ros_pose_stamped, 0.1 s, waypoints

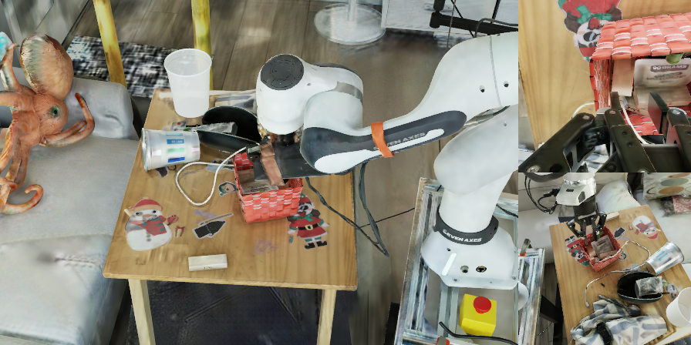R 391 115 113, 7 -33 -94, 94 35 -5, 32. Camera 173 1081 1066, 19 -69 -70, -96 -26 0
pose: {position: {x: 0.3913, y: 0.1150, z: 0.1129}, orientation: {x: 0.558, y: 0.812, z: -0.115, w: 0.123}}
gripper: {position: 0.0324}

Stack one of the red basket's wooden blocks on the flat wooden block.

pose: {position: {x: 0.3898, y: 0.1108, z: 0.1147}, orientation: {x: 0.563, y: 0.810, z: -0.122, w: 0.112}}
gripper: {position: 0.0326}
